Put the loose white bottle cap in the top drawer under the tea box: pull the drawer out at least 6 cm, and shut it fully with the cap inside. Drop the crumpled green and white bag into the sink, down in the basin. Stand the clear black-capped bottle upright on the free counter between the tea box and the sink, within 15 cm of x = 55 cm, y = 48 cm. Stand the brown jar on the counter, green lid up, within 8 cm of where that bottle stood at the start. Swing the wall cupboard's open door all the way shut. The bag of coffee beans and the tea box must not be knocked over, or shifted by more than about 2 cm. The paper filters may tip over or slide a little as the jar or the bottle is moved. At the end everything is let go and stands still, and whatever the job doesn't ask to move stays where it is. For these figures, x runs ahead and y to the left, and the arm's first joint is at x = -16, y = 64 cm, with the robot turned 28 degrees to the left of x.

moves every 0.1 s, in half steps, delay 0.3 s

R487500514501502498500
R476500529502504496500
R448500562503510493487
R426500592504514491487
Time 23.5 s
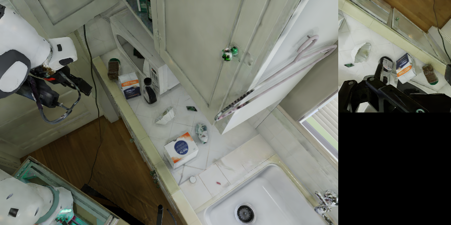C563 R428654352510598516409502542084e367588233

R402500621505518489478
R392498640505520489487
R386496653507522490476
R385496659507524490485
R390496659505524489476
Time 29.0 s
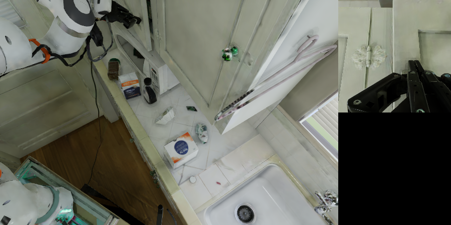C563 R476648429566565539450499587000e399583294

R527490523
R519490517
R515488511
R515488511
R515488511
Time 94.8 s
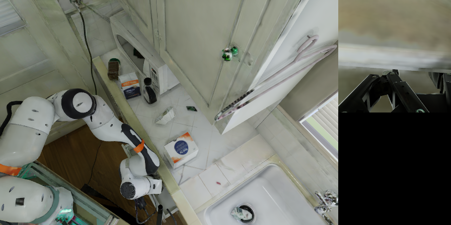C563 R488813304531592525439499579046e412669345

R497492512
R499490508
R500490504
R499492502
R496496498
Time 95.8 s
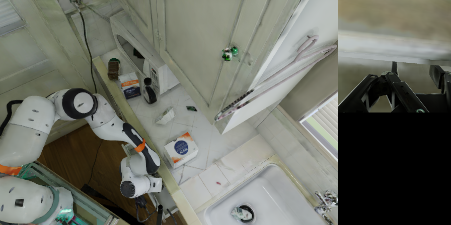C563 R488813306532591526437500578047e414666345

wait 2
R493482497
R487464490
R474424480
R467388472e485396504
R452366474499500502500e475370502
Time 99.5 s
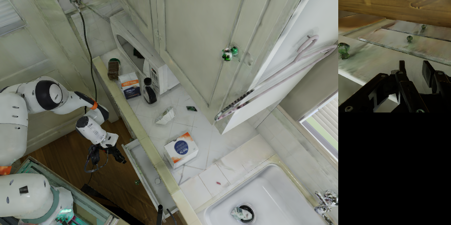C563 R438807330543584467456551574027e380663350

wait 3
R507496503503500499500
R516498509503498497500
R524498515504496495500
R527500518507496494500
R531506525508494492500
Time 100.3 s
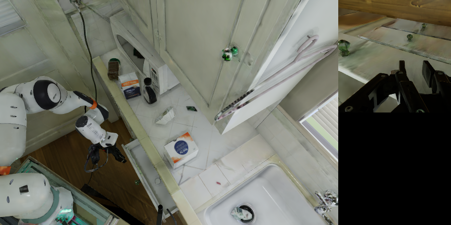C563 R439806331544584468455552573027e379663350

R536510527510492491500
R554510537513490486500
R573510548515486481500
R586510558517484477500
R595510562518482473500
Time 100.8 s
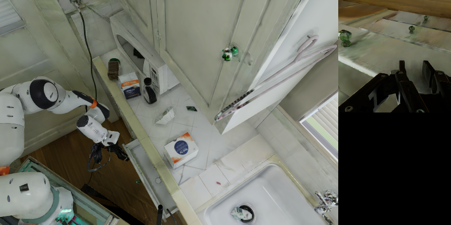C563 R444804333548583471455552573027e376664350

R590510560515484476500
R582510556513488482500
R569512546508492488500
R559512539507496494500
R543512530505498498500
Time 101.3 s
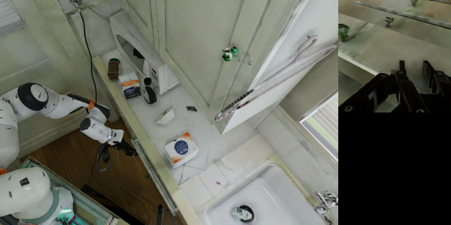C563 R456804341560578482455552573027e367671347

R531512523
R523512517
R518512514
R518512514
R518512514
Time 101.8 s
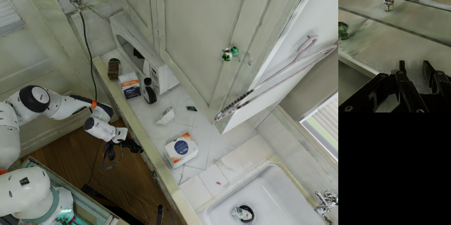C563 R462804345563576485456551574027e366675347

R518512514
R518512514
R502508505
R486502496
R458480492504498500500
R431458487506498501500
R410418501512498503517
R396384517517498505517
R397354540522498510527
R401338550527498514518
R429334560530496516518e432314450
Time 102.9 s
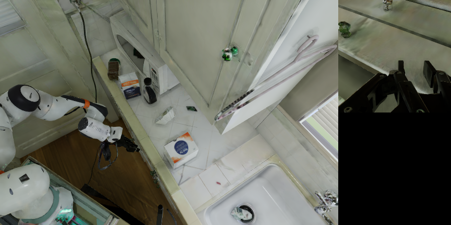C563 R456799346565575488455551573034e358671344

R455336566532496516509
R493348569533492515510
R521362575531488514500
R546378578530486511500
R560390581529482509500e478462471
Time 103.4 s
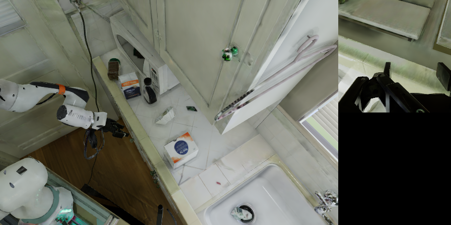C563 R446770363566575506450538578065e342648337

R564394583527480508500e481476478
R562396582525480507500
R555394579524480506500
R549394577521480507500
R535396568518480508500
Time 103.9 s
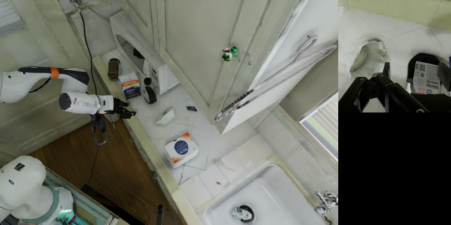C563 R458744383562573529442518579067e339636332

R522398563515482511500
R505420548510484513500
R493440536507486514500e525432483
R484472521505490513500e519448487
R482494507501492512500
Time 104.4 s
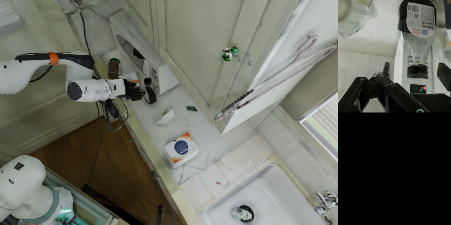C563 R469722399558568546434506574067e341631332

R480510500498494510500
R480516496497496507500
R483516495497496507500
R483516495497496507500
R484514493497496507500
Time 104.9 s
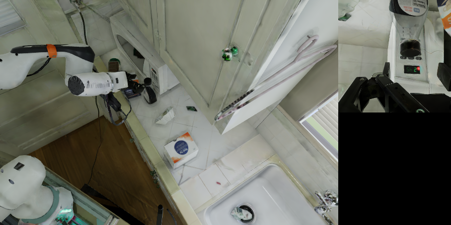C563 R470714403554567551431501572067e343625330

R486512492498498505500
R490508493
R493504497
hold
hold
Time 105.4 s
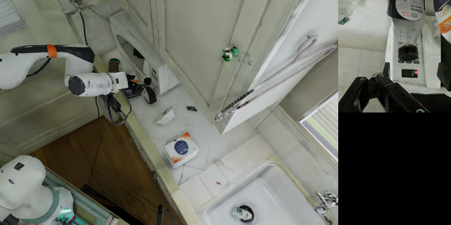C563 R468716403552569551430501571067e344624330

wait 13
R513508506
R520518513
R536536527500498500500
R549552542
R555558549
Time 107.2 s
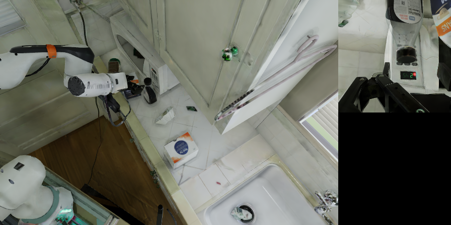C563 R468716402551570551429500571067e345623330

R556558551
R545548546
R535540544
R521528536
R514518528
